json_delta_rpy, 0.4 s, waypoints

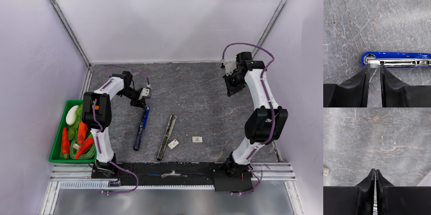R 361 -312 179, 31 12 -94, 35 -94 0, 0. L 359 145 68, -12 -71 -69, -99 16 1, 14. Camera -162 16 963, 49 3 -87, 0 -100 -3

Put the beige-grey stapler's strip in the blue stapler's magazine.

{"right": {"position": {"x": 0.0, "y": -0.1, "z": -0.1}, "rotation": {"roll": 0.0, "pitch": 0.0, "yaw": -0.1}}, "left": {"position": {"x": 1.2, "y": -1.1, "z": 11.5}, "rotation": {"roll": -0.4, "pitch": -1.7, "yaw": -0.5}, "grip": 0.12}}
